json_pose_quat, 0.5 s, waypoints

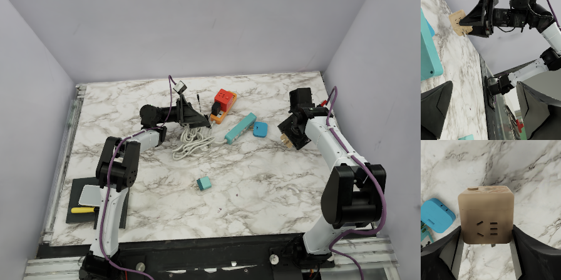R 396 -330 90, 32 -29 -90, -84 -53 -12, 58. L 457 -17 149, -2 -99 14, -35 14 93, 83. Camera -3 -21 889, 45 -1 -89, -6 -100 -1
{"right": {"position": [0.396, -0.330, 0.090], "rotation": [0.051, 0.846, -0.485, 0.216], "gripper": 0.058}, "left": {"position": [0.457, -0.017, 0.149], "rotation": [0.745, 0.643, -0.122, 0.128], "gripper": 0.083}}

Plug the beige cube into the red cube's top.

{"right": {"position": [0.407, -0.273, 0.121], "rotation": [-0.152, 0.880, -0.370, 0.256], "gripper": 0.016}, "left": {"rotation": [0.745, 0.643, -0.121, 0.129], "gripper": 0.084}}
